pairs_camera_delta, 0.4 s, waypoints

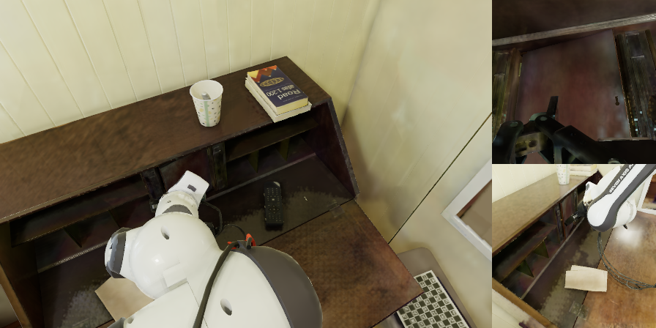R -199 90 924, -20 -7 98, -96 20 -18, 89. Camera 897, 0 -63 -77

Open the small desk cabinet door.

position x=-1 y=-6 z=+4 rotation rx=-0.3 ry=+0.4 rz=-0.3 grip=-1
